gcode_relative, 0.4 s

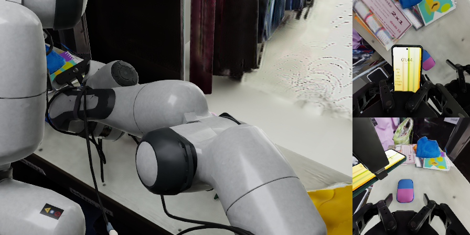R 536 516 44, 22 68 -70, 95 -30 1, 90. L 468 594 100, -1 0 -100, 56 -83 -1, 81. Camera -291 -157 898, 70 29 -65, 38 -92 0

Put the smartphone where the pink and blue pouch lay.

T1 G91 G1 X24.5 Y-28.5 Z20.6 A0.0 B0.1 C-0.3 S89.6
T2 G91 G1 X-11.3 Y-32.1 Z-5.6 A-0.1 B0.1 C9.3 S40.6
